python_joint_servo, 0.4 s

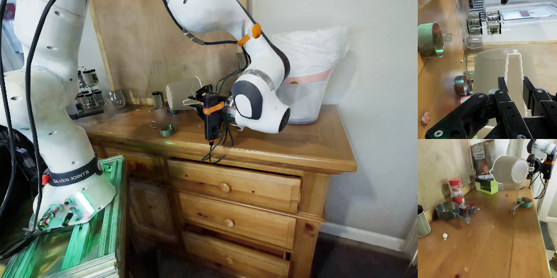R joints -8 31 -7 -117 53 65 -63, 388 125 141, -48 88 3, 7 0 100, 22. Camera 223 -579 347, 26 85 -45, 94 -33 -10
arm.servo_j([-0.142, 0.536, -0.125, -2.049, 0.925, 1.143, -1.098])
arm.gripper.move(0.022)

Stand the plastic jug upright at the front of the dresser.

arm.servo_j([-0.096, 0.322, -0.033, -2.225, 0.927, 1.417, -1.757])
arm.gripper.move(0.000)
